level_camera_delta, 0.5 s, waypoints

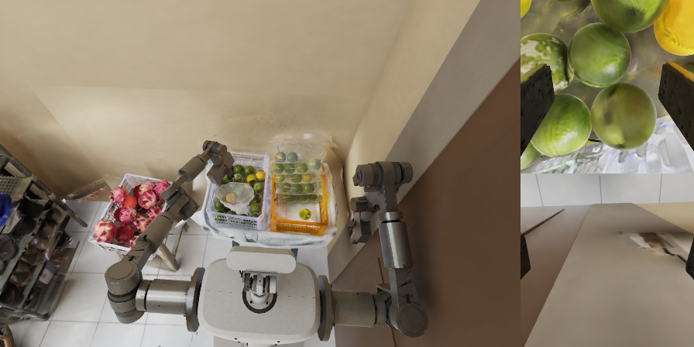R 467 1307 562, 1 100 4, 9 -4 100, 94. L -164 1342 885, 24 97 3, -48 14 -86, 62. Camera 1447, 1 82 57, 100 -1 0

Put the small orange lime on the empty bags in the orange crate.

R500500500 L496525491499501501498
